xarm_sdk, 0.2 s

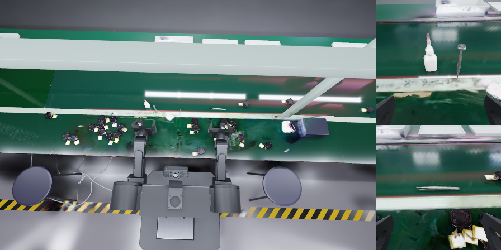R 438 -237 110, 93 -2 -36, -1 -100 2, 99. L 444 229 110, 93 -1 -36, -1 -100 -1, 99. Camera 30 -42 1261, 33 0 -95, 3 -100 1
right.set_servo_cartesian([438.2, -237.5, 110.2, 176.5, -68.6, 2.6])
right.set_gripper_position(844)
left.set_servo_cartesian([444.4, 229.1, 110.4, -178.3, -68.8, -2.4])
left.set_gripper_position(842)

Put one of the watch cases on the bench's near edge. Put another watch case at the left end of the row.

right.set_servo_cartesian([436.2, -241.0, 108.4, 176.0, -67.8, 4.4])
left.set_servo_cartesian([440.8, 222.6, 110.1, -177.0, -68.4, -4.8])
